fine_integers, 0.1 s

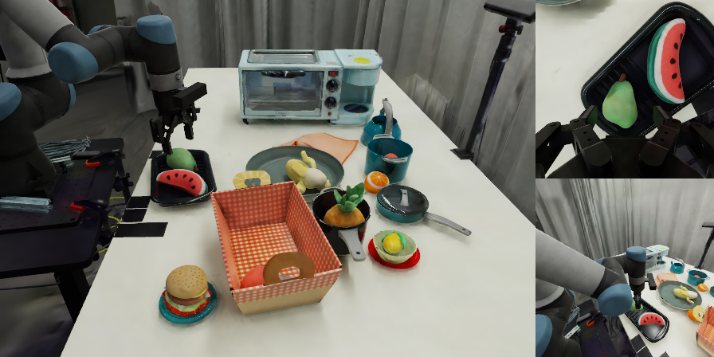R 397 -20 91, 5 5 -100, -64 -76 -7, 76. Camera 450 -928 542, 16 83 -54, 98 -19 0
39660,-1956,9090,-28942,10552,-438,7556

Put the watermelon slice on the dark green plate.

40331,-7844,11611,-29738,9611,-143,7555
